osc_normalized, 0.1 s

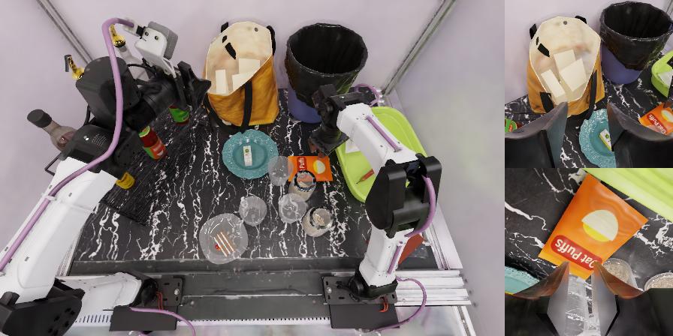R 409 -224 97, 16 -19 -97, -83 -56 -3, 26. L 427 109 406, 85 -52 -10, -52 -85 1, 45. Camera 28 -13 780, 43 1 -90, -1 -100 -2

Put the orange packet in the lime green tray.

[-0.003, 0.000, -0.036, 0.000, 0.000, 0.000, 0.41, 0.000, 0.000, 0.000, 0.000, 0.000, 0.000, -0.04]
